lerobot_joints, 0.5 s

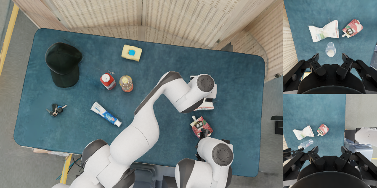R joints -1 -41 1 -152 1 113 46, 337 -249 322, 3 0 -100, -100 3 -3, 85. L joints -27 38 -15 -78 10 114 1, 575 -197 206, 0 0 -100, -100 -1 0, 84. Camera 378 21 1486, 13 2 -99, 14 -99 0
{"right_j1.pos": -1.1, "right_j2.pos": -40.9, "right_j3.pos": 0.9, "right_j4.pos": -152.5, "right_j5.pos": 0.8, "right_j6.pos": 113.1, "right_j7.pos": 46.1, "right_grip.pos": 100, "left_j1.pos": -27.0, "left_j2.pos": 37.9, "left_j3.pos": -14.7, "left_j4.pos": -77.7, "left_j5.pos": 9.8, "left_j6.pos": 114.4, "left_j7.pos": 1.4, "left_grip.pos": 99}

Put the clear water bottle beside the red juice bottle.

{"right_j1.pos": -1.1, "right_j2.pos": -40.9, "right_j3.pos": 0.9, "right_j4.pos": -152.5, "right_j5.pos": 0.8, "right_j6.pos": 113.1, "right_j7.pos": 46.1, "right_grip.pos": 100, "left_j1.pos": -26.7, "left_j2.pos": 39.8, "left_j3.pos": -14.7, "left_j4.pos": -80.4, "left_j5.pos": 10.5, "left_j6.pos": 118.6, "left_j7.pos": 1.0, "left_grip.pos": 28}
